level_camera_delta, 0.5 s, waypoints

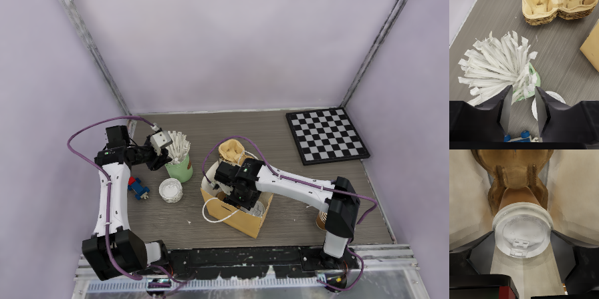R 66 815 299, -6 100 5, 47 -2 88, 77. L -225 698 455, 66 53 54, 50 22 -84, 33. Camera 940, -2 83 56, 100 3 0

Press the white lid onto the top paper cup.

R501512499498500495497 L500500500500500500500
